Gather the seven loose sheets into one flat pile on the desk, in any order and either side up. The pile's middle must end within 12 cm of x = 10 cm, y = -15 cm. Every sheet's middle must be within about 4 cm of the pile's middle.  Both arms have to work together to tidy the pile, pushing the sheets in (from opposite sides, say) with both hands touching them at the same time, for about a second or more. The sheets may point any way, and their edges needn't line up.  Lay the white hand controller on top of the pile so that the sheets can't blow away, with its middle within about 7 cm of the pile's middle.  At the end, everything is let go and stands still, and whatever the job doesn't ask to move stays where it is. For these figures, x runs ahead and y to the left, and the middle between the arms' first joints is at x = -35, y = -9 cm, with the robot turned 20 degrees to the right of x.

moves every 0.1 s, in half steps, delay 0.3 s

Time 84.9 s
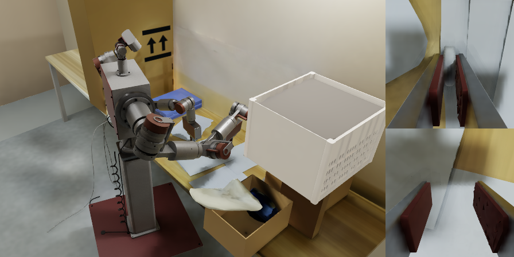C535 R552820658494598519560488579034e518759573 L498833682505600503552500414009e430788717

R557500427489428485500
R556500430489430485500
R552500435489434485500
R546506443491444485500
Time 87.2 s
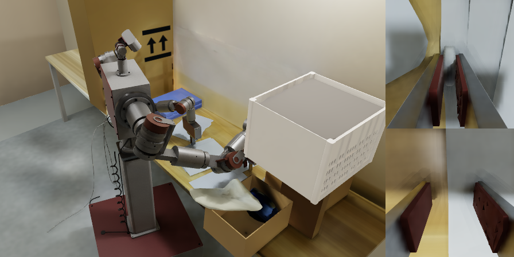C535 R578833624511599503441504581026e532763550 L499833682505600503552500414009e428790712

R500502500500500500493
R500500500500500500493
hold
hold
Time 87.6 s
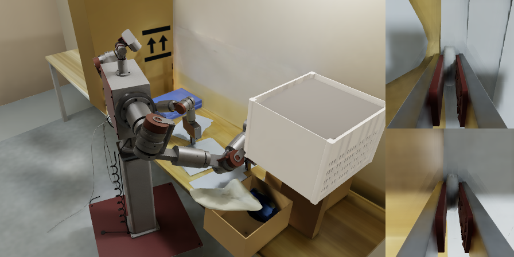C535 R578833624511599503441504580008e533762548 L499833682505600503552500414009e428790712

R485490504 L500500500498502499492
R473480508498502499493 L502498501
R449482522496502498493 L501498503
R430486536494502498493 L501498503
R415492542494502498493 L500498504
R410496542495504496493 L500498504
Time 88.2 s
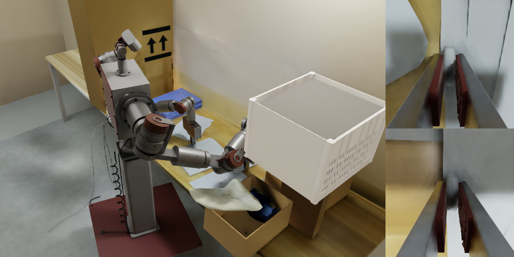C535 R575831625511599502442505581008e532763549 L499833682505600503551500414009e428790712

R404498520495502496493 L502498505
R401496497493502495493 L502498505
R405498473493504497493 L500498504
R411498458493502497493 L500500504
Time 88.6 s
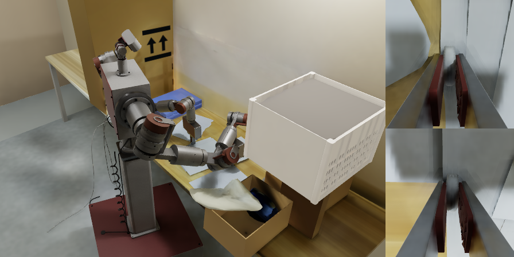C535 R557829632514599498444510583008e527766555 L499833682505600502551500414009e428790713

R415500451492502494493e458546480 L500500504
R415500449492504494493e453546482 L500498504
R417504460493504497493 L500498504
R423506471494502498493
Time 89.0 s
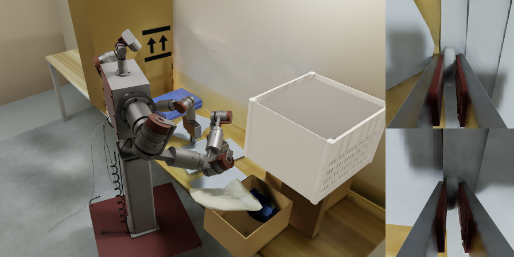C535 R537829626517598492447516583008e520772554 L499833683505600502551500414009e428790713

R435510485494500498493 L501500503
R445514496494500498493 L501500503
R460512502 L501500503
R470510505498500499493
